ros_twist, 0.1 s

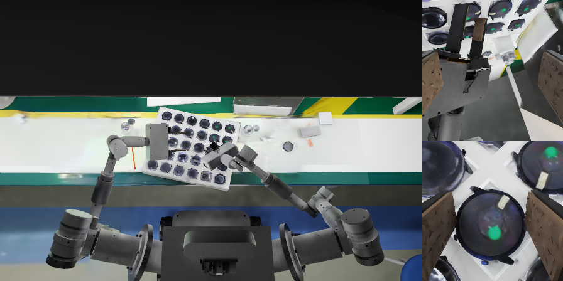R 416 7 66, 49 32 -81, 53 -85 -1, 47. L 411 136 195, 19 -82 -54, 95 1 31, 64. Camera 13 31 1369, 32 -2 -95, 0 -100 2

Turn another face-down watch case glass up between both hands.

right_twist: {linear: {x: 0.002, y: 0.010, z: 0.028}, angular: {x: 0.00, y: 0.00, z: 0.00}}
right_gripper: {position: 0.034}
left_twist: {linear: {x: 0.000, y: 0.000, z: 0.000}, angular: {x: 0.00, y: 0.00, z: 0.00}}
left_gripper: {position: 0.063}
